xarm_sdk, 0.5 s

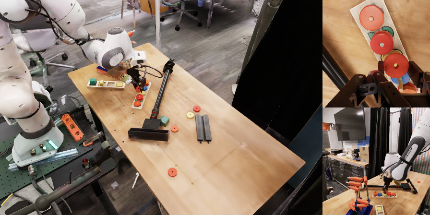R 496 -14 63, 19 -8 -98, -28 95 -13, 35. Camera 82 -814 862, 39 56 -73, 82 -57 0
arm.set_servo_cartesian([495.9, -13.5, 62.9, -172.3, 8.9, -162.2])
arm.set_gripper_position(380)

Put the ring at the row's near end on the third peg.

arm.set_servo_cartesian([502.7, -13.0, 61.6, -172.3, 8.8, -162.1])
arm.set_gripper_position(0)
